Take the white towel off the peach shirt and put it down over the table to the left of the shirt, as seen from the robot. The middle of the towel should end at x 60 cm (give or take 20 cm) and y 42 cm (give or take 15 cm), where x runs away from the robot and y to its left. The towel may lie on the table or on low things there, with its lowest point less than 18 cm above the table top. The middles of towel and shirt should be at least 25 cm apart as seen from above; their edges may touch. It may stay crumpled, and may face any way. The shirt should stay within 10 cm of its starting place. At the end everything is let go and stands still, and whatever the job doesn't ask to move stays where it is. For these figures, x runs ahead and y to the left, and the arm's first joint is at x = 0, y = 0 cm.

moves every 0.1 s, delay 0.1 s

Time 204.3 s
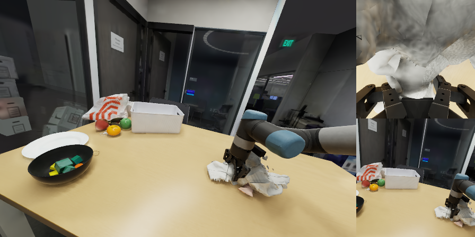C520 R577600352500600500519500402053

hold
hold
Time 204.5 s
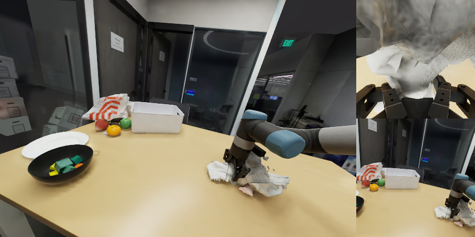C520 R577600352500600500519500402053

hold
hold
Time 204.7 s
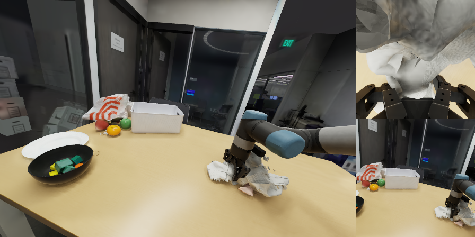C520 R577600352500600500519500402053

R499492500
R495470497
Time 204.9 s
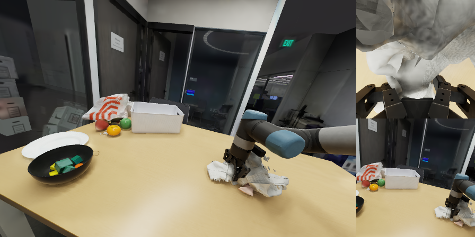C520 R577600352500600500519500402053

R490438492
R486408484
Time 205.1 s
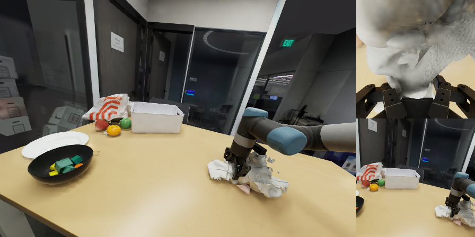C520 R577595351500600499519499402053

R485390475
R487385465
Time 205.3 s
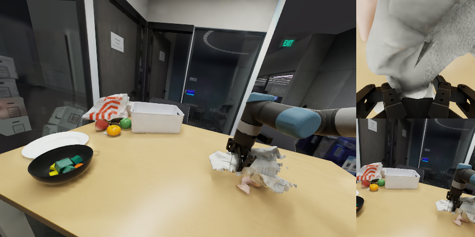C520 R574578348500600499519499402053

R490392458
R494412459
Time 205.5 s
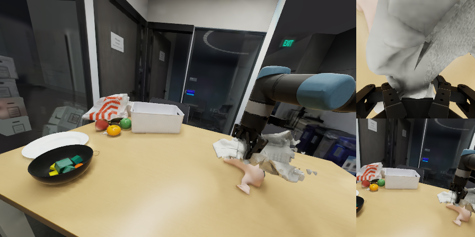C520 R572558341500600499519499402053

R496440470
R498471485
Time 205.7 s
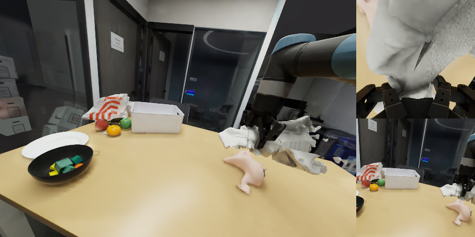C520 R571544334500600499519499402053

R499489496
R500496499
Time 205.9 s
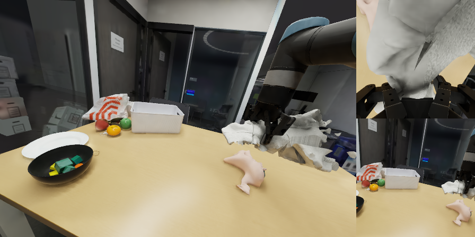C520 R571540332500600499519499402053

R500496499
R500497499
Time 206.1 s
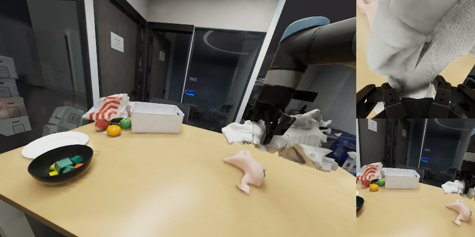C520 R571539332500600499519499402053

R500497500
R500498500
hold
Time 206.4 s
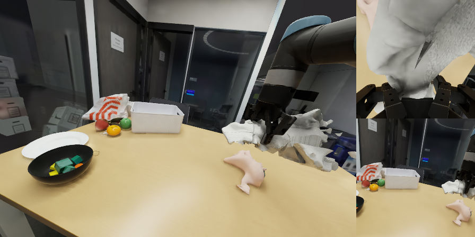C520 R571539332500600499519499402053

hold
hold
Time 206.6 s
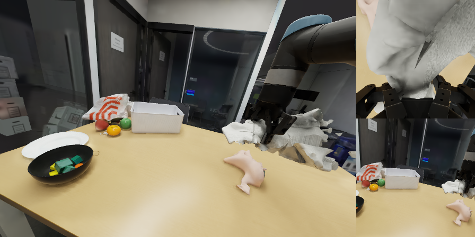C520 R571539332500600500519500402053

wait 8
R495502504
R481510514
R460524528
R439540539
